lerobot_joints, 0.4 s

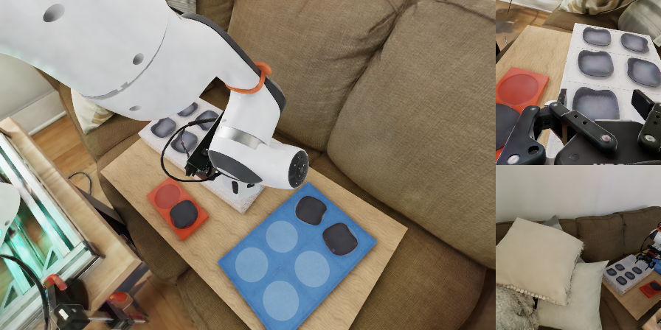R joints -46 66 12 -97 29 114 13, 428 -113 301, -11 84 -53, 97 20 11, 87. Camera 278 -518 880, 30 42 -86, 70 -71 -11
{"j1.pos": -46.2, "j2.pos": 65.6, "j3.pos": 12.0, "j4.pos": -97.1, "j5.pos": 29.0, "j6.pos": 114.0, "j7.pos": 13.4, "grip.pos": 99}

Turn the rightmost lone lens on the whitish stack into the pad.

{"j1.pos": -45.2, "j2.pos": 70.7, "j3.pos": 11.0, "j4.pos": -90.6, "j5.pos": 29.7, "j6.pos": 110.6, "j7.pos": 20.3, "grip.pos": 100}
